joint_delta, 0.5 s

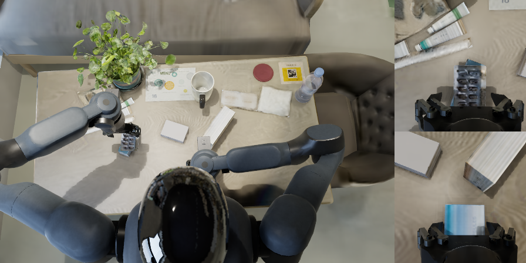R joints -1 57 -72 123 129 4 83, 274 -46 14, 21 1 -98, 5 -100 0, 81. L joints -21 -26 71 -113 -155 36 -70, 366 250 81, 0 0 -100, 0 -100 0, 91. Camera 6 -15 1267, 31 -1 -95, 0 -100 1

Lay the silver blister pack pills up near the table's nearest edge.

R501498500501497502499504 L494499507500500499502499
